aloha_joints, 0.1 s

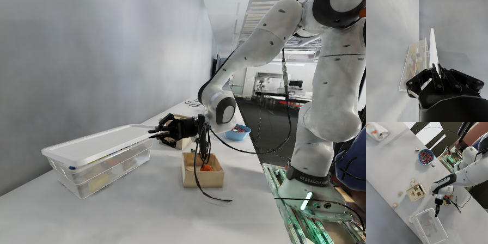R joints -8 1 11 -150 140 118 -65, 566 156 153, 79 61 -9, 14 -3 99, 13. Camera 328 621 358, 25 -93 -29, -96 -28 6
[-0.140, 0.014, 0.190, -2.625, 2.444, 2.063, -1.143, 0.14]

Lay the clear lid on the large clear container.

[-0.141, 0.037, 0.189, -2.597, 2.453, 2.036, -1.177, 0.00]
